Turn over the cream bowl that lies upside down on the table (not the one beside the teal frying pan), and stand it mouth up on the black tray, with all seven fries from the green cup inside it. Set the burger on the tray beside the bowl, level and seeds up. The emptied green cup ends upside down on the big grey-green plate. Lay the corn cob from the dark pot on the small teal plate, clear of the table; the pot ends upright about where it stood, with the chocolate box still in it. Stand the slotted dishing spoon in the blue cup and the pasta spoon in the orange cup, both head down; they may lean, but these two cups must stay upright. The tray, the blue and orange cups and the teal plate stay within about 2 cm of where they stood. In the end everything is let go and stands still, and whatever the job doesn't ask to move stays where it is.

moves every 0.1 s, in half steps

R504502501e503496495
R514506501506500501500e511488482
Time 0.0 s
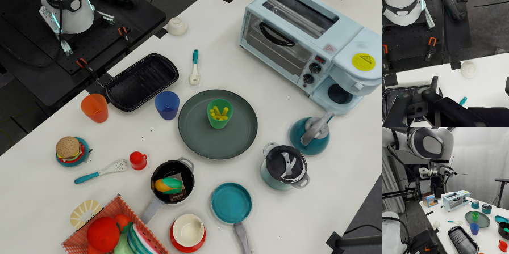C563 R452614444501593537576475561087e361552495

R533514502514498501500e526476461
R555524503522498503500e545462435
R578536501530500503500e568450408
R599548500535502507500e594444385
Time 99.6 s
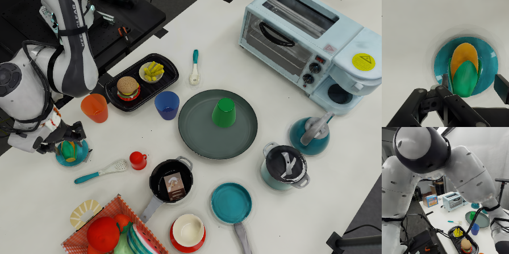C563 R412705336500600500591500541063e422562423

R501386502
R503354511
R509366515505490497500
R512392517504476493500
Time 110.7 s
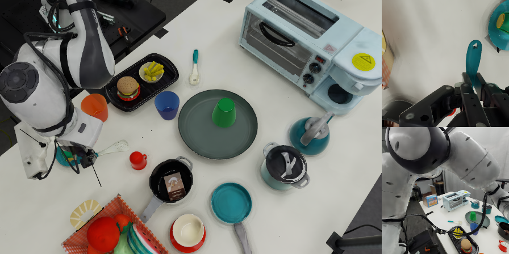C563 R438685324503600501453501588012e419560425

R545464552474490522490
R541464549476490521490
R544462548477492519490
R548462547477492517490
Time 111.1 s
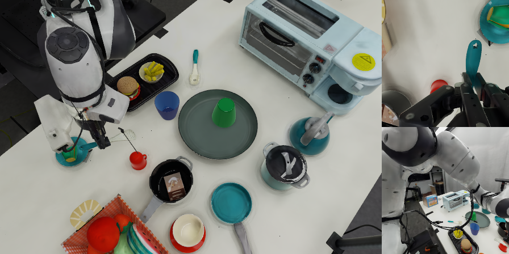C563 R442681330490599492449501586012e421555433

R552464546478490515490
R554466546478490513490
R556468547478490513490
R558468547480490514490
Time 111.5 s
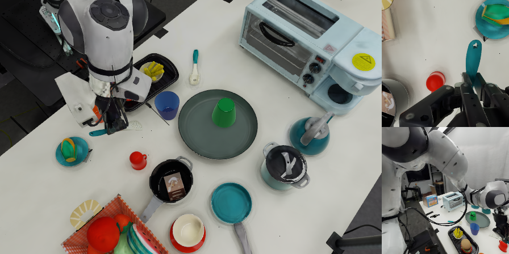C563 R450676338478596481444503583012e421552441

R558470547480490514490
R557470551482490514490
R555470553484492515490
R554468555484492517490
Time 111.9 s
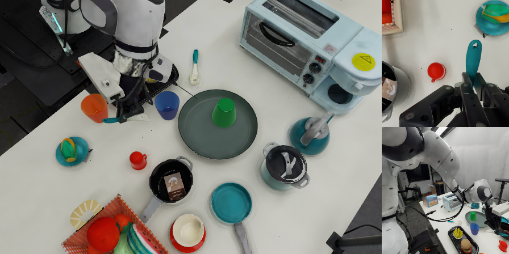C563 R457672344470591471440505580012e420550446

R556468555485492517490
R556470555485490519490
R556472555485490519490
R559474554483490520490
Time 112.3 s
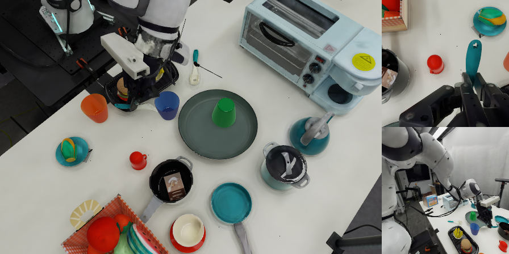C563 R463668351462585463436505577012e421549450

R561476552480488522490
R564478551480488524490
R551482535485490517490
R549488529485492517490
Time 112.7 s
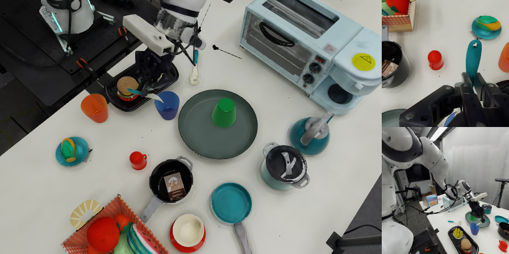C563 R470665359455576454432504573012e423549454

R544492521485492519490
R545496519485492519490
R543502519487492517490
R541508516488492516490
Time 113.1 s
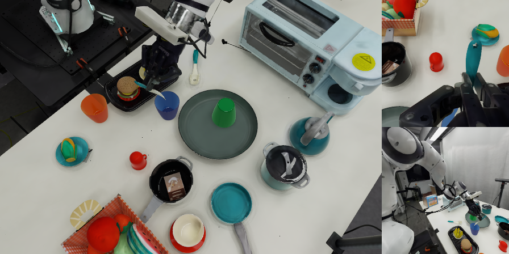C563 R473663363450568447429502570012e427550456

R536512511488494514490
R534514511488494514490
R534514511490494514490
R534514513490494514490
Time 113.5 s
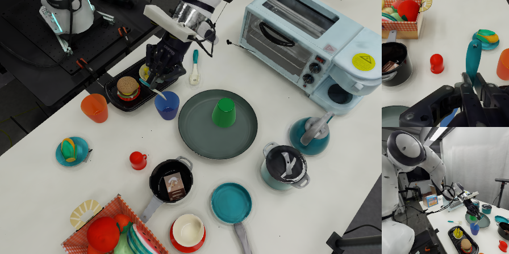C563 R475664364447562443427501569012e431552457

R534514511491494512490
R531512508492494508490
R528510505495496505490
R524506504
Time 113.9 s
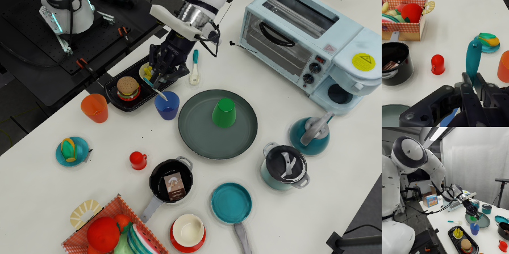C563 R477665365445558440426500567012e434553458

R522504503
R522504503
R521506505
R517506504
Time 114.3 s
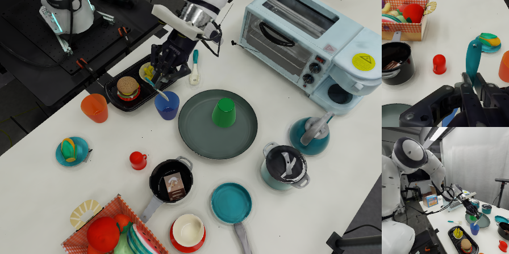C563 R478665365445558439426500567012e435554458

R513506505
R506504501
hold
hold
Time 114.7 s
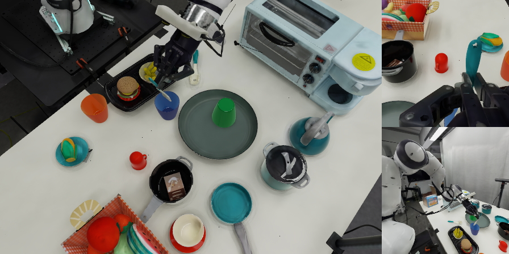C563 R480666365445557438425500566012e436555458

hold
hold
R497500503
R497500503
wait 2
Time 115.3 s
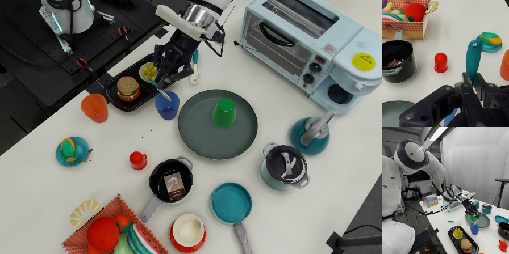C563 R480666365445557439425500567012e437555458

hold
R500522498
R501542496
R501562496
R503576495
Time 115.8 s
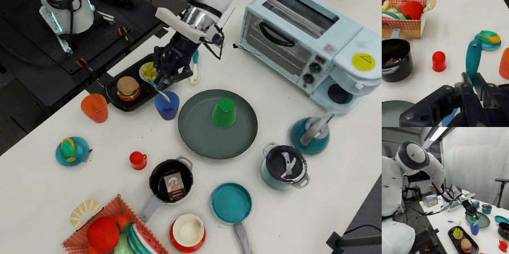C563 R479668366444557439426500567012e438556458

R505580495
R507578496
R509570496
R510562494
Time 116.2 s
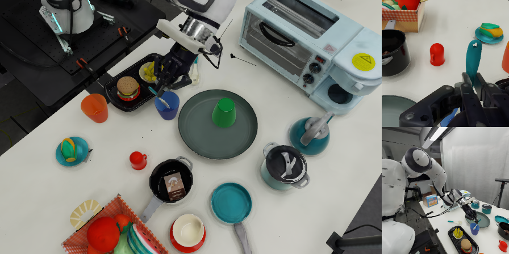C563 R478677366444556439426499568012e443560458

R512556495
R512552495
R512548495
R512546495
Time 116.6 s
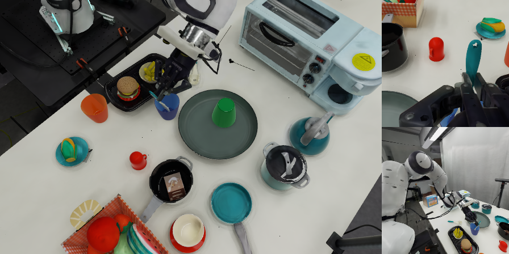C563 R478682366444556439426499568012e446562458

R512536495
R512528495
R512522495
R511520497503498495490
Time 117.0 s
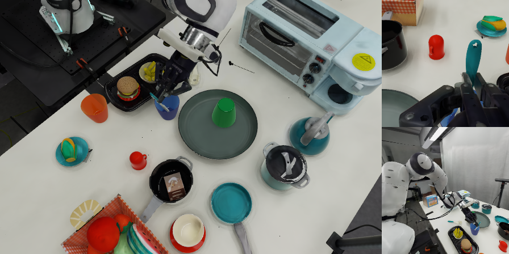C563 R478684366443556439426499568012e447563457

R511518497503498495526
R507516496503498497526
R505512497500498498525
R502506499500498500516
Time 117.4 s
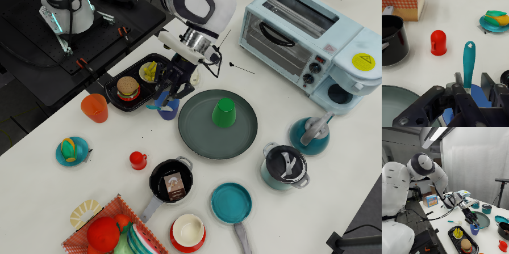C563 R479687365445558439426500567031e448564457

R502502500500498500507
hold
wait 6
R513474514
R526452529
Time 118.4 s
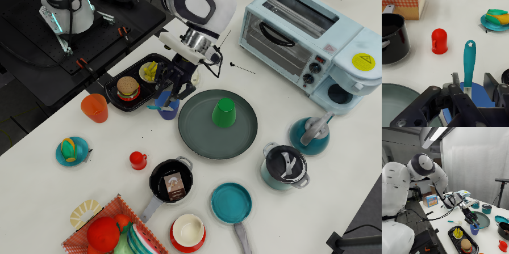C563 R481687366446558439425500566038e448564457

R543422550
R551394570
R534412562
R513440547503504505500
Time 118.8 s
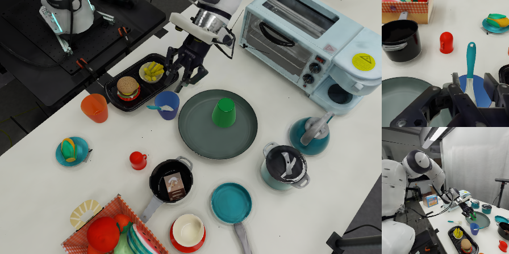C563 R489676372448558437424503565038e444560460

R493470527505504505500
R484488515504504507500
R483494512504504507500
R483494512504504507500
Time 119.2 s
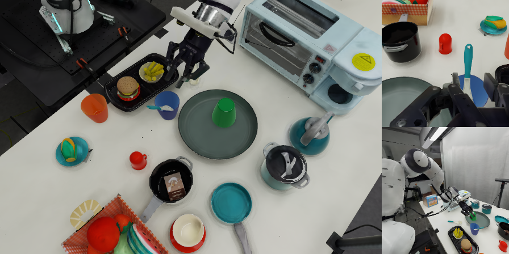C563 R489674373447557438425502566038e443559460

R487496511505504505500
R494496509
R499496506
R501494504
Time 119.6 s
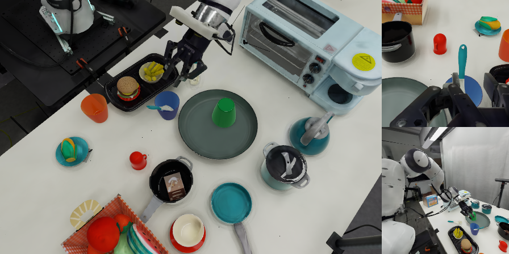C563 R487674374445558440426499567038e443559460

R503494503
R502496500
hold
hold
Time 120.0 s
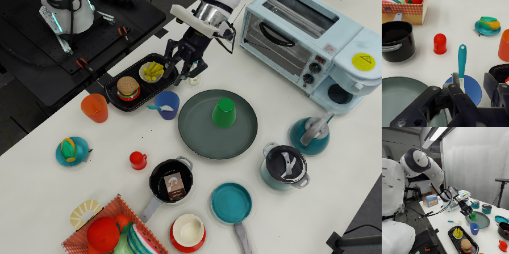C563 R488673375445558439426499567038e443559461

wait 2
R516516520505492497500e497498503
R552554583516470492500e487488511
R592600675535442482500e472478520
R613632773552418474500e456466528
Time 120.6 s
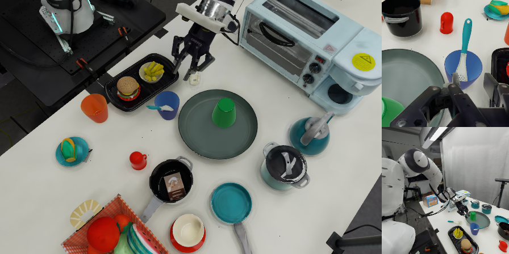C563 R497682388457566438416497554038e442558462

R576596725540434479500e457468522
R553578750542430480500e447462522
R533558741542432480500e442462517
R518544709538440481500e446466511
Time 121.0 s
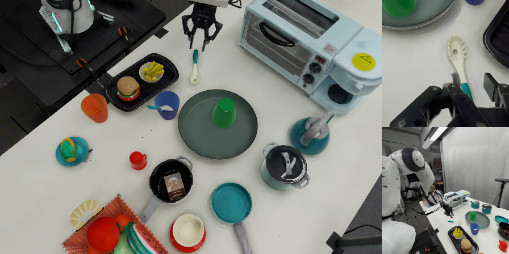C563 R508694423482580443403496525038e438555467

R498524633526460488500e458474504
R490508557515480491500
R493502513508490494500
R496502501505494495500
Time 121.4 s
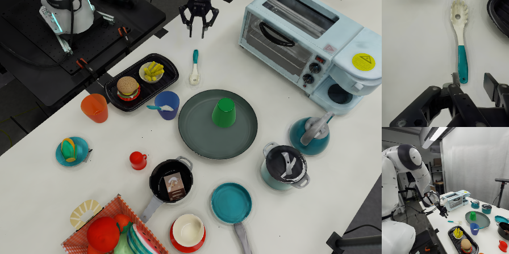C563 R508697439493585448401498511038e434553468

R498504501505494495500
R499506504505494495500
R497506503505496497500
R497502503
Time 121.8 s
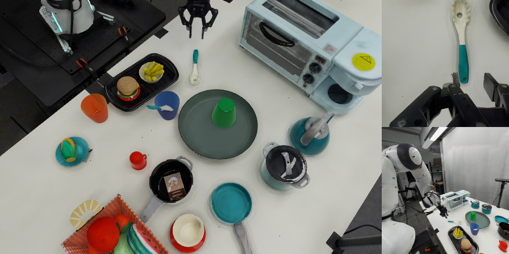C563 R508697439495586450400499509038e434552468

hold
hold
hold
hold
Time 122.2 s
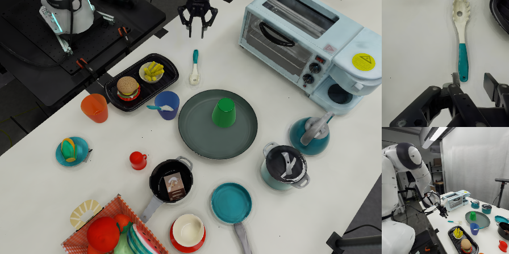C563 R508697440496587451400500508038e433552467

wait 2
R499508477
R498514458
R497526444
R497536437500498500500
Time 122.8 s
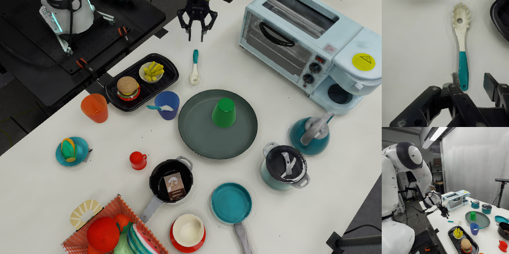C563 R507698434496587450400500508038e433552466

R499550446
R500558459
R503556472
R507552479
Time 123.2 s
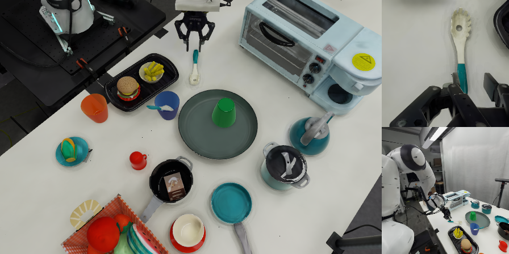C563 R505703429496587451400499506038e436554463

R513544481
R515538481
R515536481
R515530483
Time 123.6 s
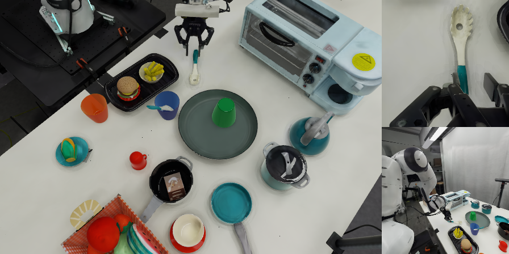C563 R505707427496587451400499505038e439556463

R515530483
R515530483
R515530483
R514526485
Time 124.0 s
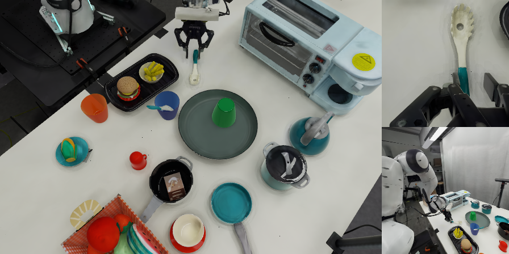C563 R505709426496587451400499505038e441557462

R516522487
R515518489
R515516489
R515514489
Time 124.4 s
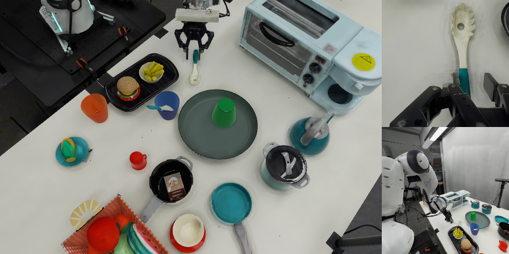C563 R505710426496587451400499506038e442558462

R515514491
R512514493
R509510496
R504506499498500500462
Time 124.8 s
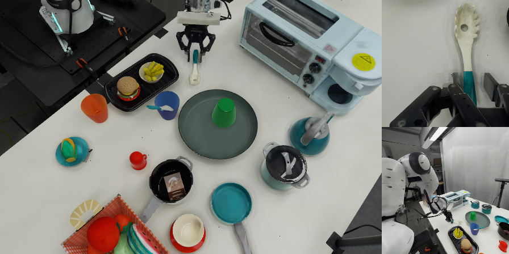C563 R506711424496587451400500507038e444559462

R502500500498500500462
R501496502500500500466
R499496504500500500475
R499496504500500500485
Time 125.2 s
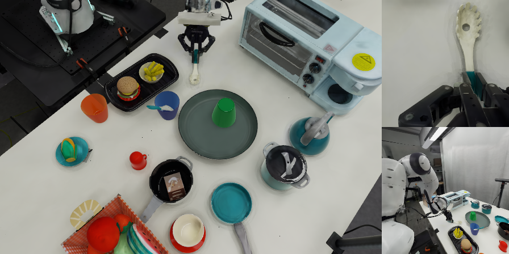C563 R507712424496587450400500507014e444560462

R498496501500500500486
R496496501500500500486
R496496501500500500486
R496496501
R496496501
R496496501
R496496501
R496496501
R496496501
R496496501
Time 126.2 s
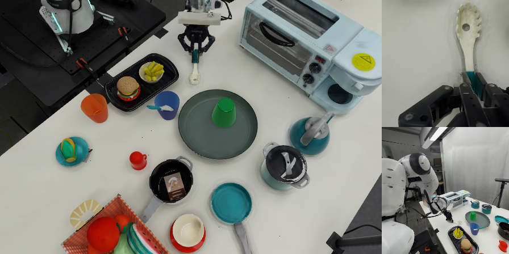C563 R507712424496587450400500507014e444560462

R498496501
hold
hold
hold
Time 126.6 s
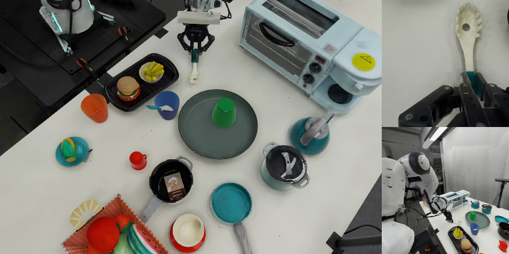C563 R507711425497587450400500507014e443559462

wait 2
R500476498
R500450498
R493424494498512493490
R482406489495522488490
R469414484490534483490
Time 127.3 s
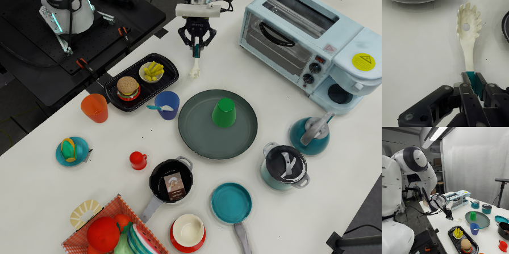C563 R508702424499586450401506512014e437555463

R461428482487542478490
R457444481488546474490
R460454480486546474490
R461458474484546473490
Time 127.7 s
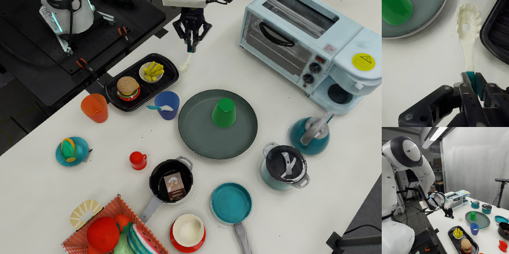C563 R503694421499584446408520533014e429550463

R462458472484546473490
R460456469482546473490
R459456467482546471490
R455454464482546471490
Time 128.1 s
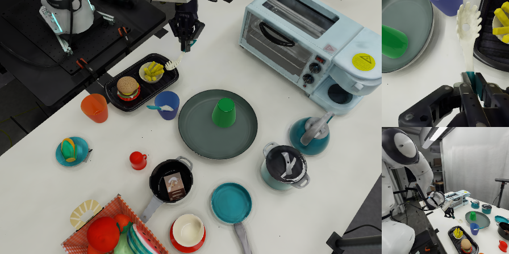C563 R498689418498581441422536552014e424548464

R453454464482546471490
R452452461482546471490
R450452461482546471490
R448452460482546471490
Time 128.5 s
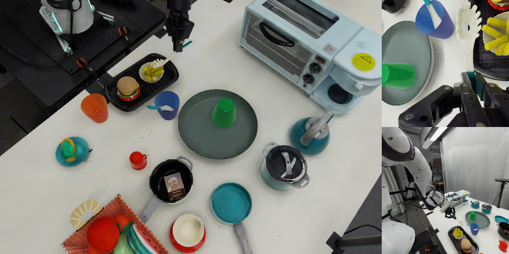C563 R491684413495577437443550565014e417545463

R447452458482546471490
R445452455482544471490
R444452453482544471490
R440454450482546471490
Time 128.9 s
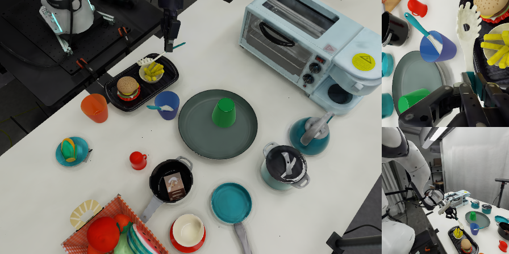C563 R484679408492574433467562572014e410544463

R438454450484546471490
R437454447484546473490
R437454445484546473490
R437456445482546471490
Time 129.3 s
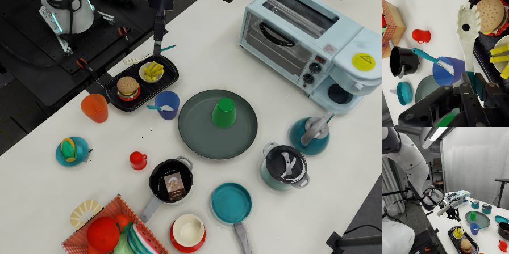C563 R476674402487571431494569572014e403542462

R435456445482546471490
R435458445482546471490
R433458444482546473490
R433458444482546473490
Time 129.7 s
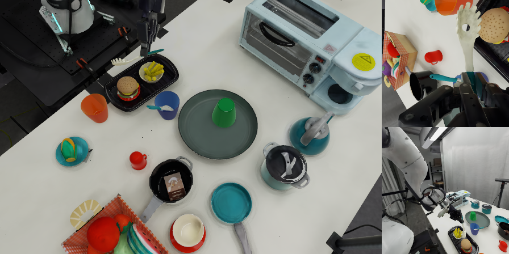C563 R467670395482569430521572566014e397542462

R433458444482546473490
R433460446482546473490
R433462446482546473490
R433464446484546473490
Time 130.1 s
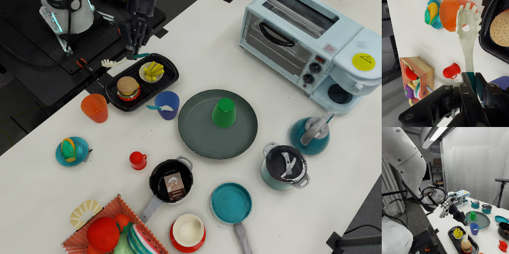C563 R459666389476568431547571553014e391542462

R433464446484546473490
R433466446482546473490
R435466447482546473490
R434468449482546473490
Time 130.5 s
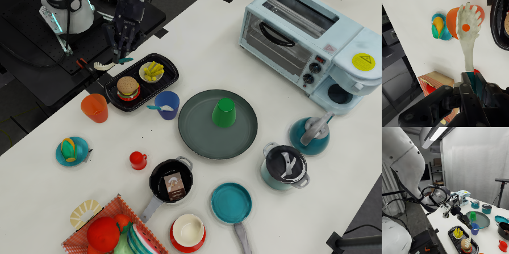C563 R451663383471568433568564535014e386542463

R436470449484546473490
R436472449483546475490
R436474451483548475490
R438476452483548475490
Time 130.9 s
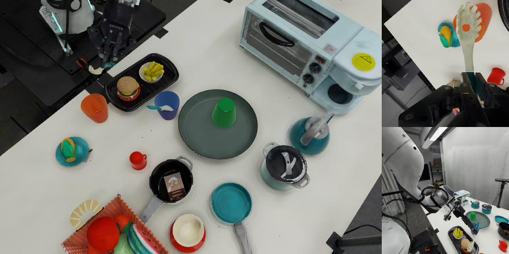C563 R443661378466569436583554514014e382542464

R442476453483548475490
R444476451483548475490
R448478452483548475490
R450480453484548473490
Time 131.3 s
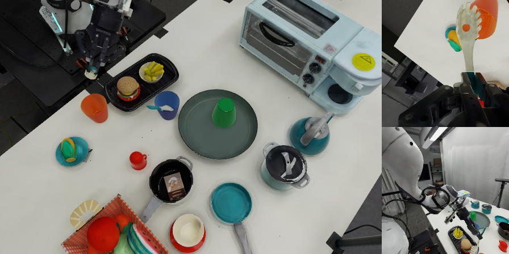C563 R435660373462570439591541490014e380543464

R453484455486548474490
R457488458486548474490
R460492461488548472490
R466496463488548472490
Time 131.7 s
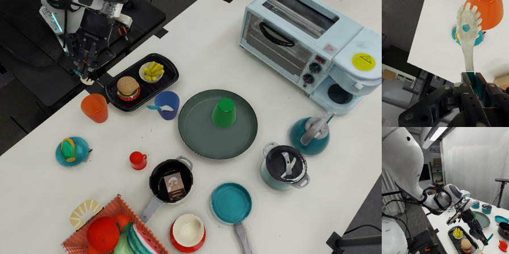C563 R429659369459571443591526467014e379543464

R470500464489548470490
R472506464489548470490
R474512465488546472490
R481510470492534482490
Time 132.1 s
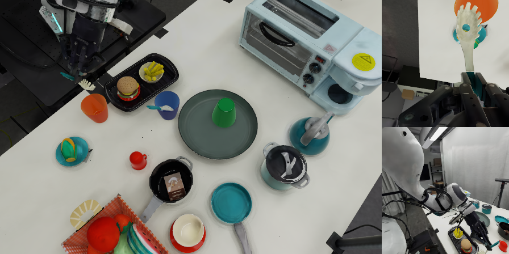C563 R425660366458574448584509446014e379543464

R486514474495526488490
R490516475496520491490
R492518475498518493490
R490520475498516493490
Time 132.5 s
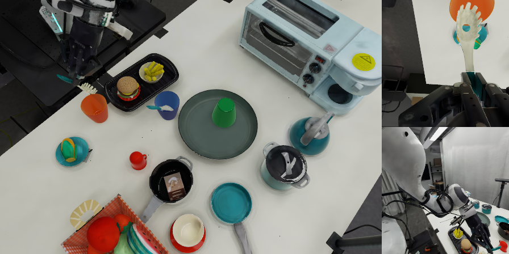C563 R424662366458576449579503439014e380543464

R490520473499516496490
R490520473499514496490
R492514473499512498490
R494508476500508500490
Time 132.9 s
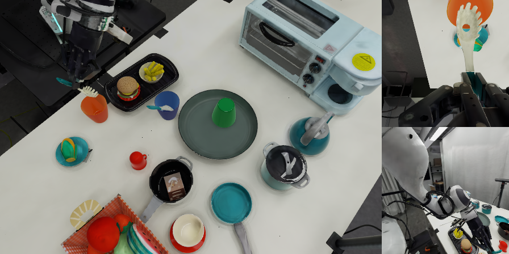C563 R423665365458577451576500435014e382542462

R495502478
R495500478
R497500479
R497500479
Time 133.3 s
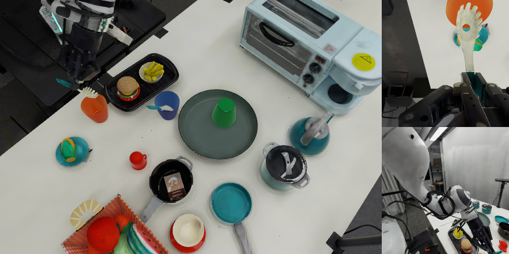C563 R423665364458577451575499434014e383542462

R497500481
R499502487
R500502494
hold
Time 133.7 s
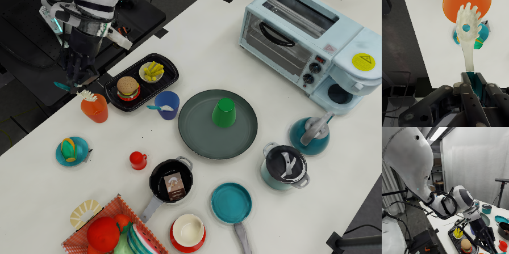C563 R422666362457576452574500433014e386542461

hold
R501496502
R500496502
R500496502
